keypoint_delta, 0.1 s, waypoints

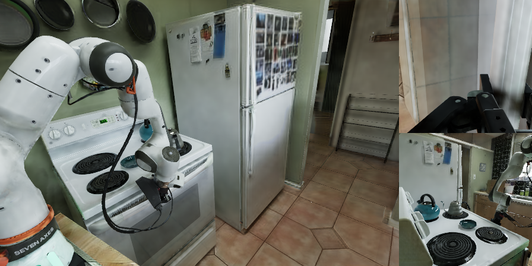R -251 635 767, -34 87 34, -61 -49 62, 24. Camera 545, -3 37 93, 100 8 0

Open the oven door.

R564524435477481525507503495
